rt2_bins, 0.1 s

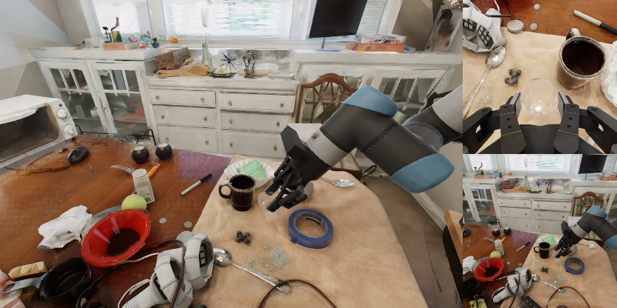R 551 74 96, 49 25 -83, 46 -89 0, 47. Camera 437 448 451, 45 -73 -52, -85 -52 -1

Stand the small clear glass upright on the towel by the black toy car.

0 130 128 126 131 123 128 235
